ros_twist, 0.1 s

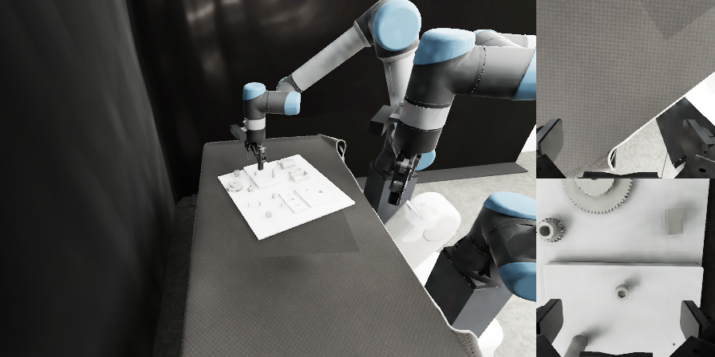R 576 -277 75, 2 2 -100, 32 -95 -1, 85. L 325 253 311, 0 0 -100, -66 -75 0, 85. Camera 672 709 696, -12 -81 -57, -99 15 -1

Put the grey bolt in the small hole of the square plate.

right_twist: {linear: {x: 0.000, y: -0.002, z: 0.006}, angular: {x: 0.04, y: -0.02, z: -0.01}}
right_gripper: {position: 0.085}
left_twist: {linear: {x: 0.000, y: 0.000, z: 0.000}, angular: {x: 0.00, y: 0.00, z: 0.00}}
left_gripper: {position: 0.085}
